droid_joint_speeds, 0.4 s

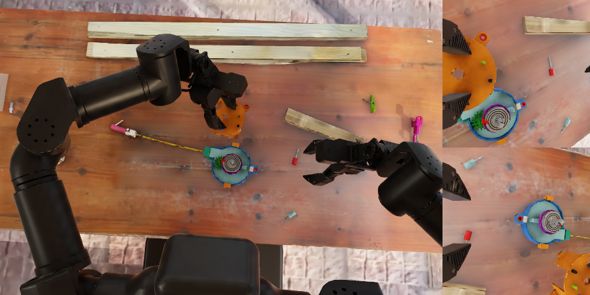R joints -59 -92 65 -133 -35 34 61, 338 -251 130, 0 42 -91, 100 1 0, 62. L joints -105 24 -111 -85 46 26 -62, 459 -14 140, -15 -34 -93, -92 39 1, 56. Camera 141 -22 1122, 22 2 -97, 7 -100 0

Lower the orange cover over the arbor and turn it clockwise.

[0.00, 0.00, 0.00, 0.00, 0.00, 0.00, 0.00, 0.42, -0.12, 0.03, 0.03, -0.59, -0.14, -0.22, -0.13, 0.85]
